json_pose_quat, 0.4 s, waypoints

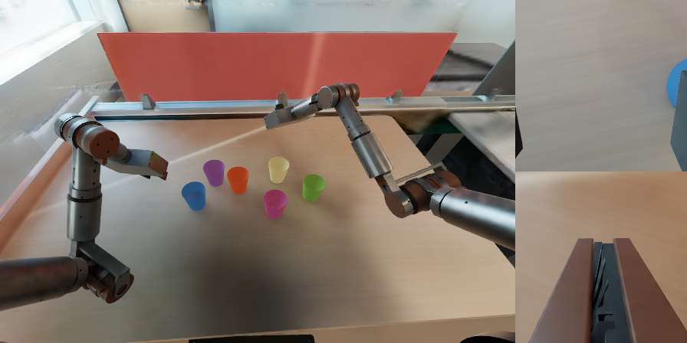R 841 -85 190, 59 38 -71, 46 -88 -9, 0. L 619 299 155, 39 -15 -91, -18 -98 9, 46. Base. Head 0 47. Camera 153 1 678, 67 -3 -74, -2 -100 2
{"right": {"position": [0.841, -0.085, 0.190], "rotation": [0.130, -0.902, -0.203, -0.358], "gripper": 0.000}, "left": {"position": [0.619, 0.299, 0.155], "rotation": [0.062, 0.974, -0.080, 0.205], "gripper": 0.046}, "base": [0.000, 0.000, 0.000], "head": [0.000, 0.820]}

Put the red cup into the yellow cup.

{"right": {"position": [0.841, -0.085, 0.189], "rotation": [0.130, -0.903, -0.202, -0.357]}, "left": {"rotation": [0.061, 0.974, -0.080, 0.205], "gripper": 0.045}, "base": [0.019, 0.000, 0.000]}
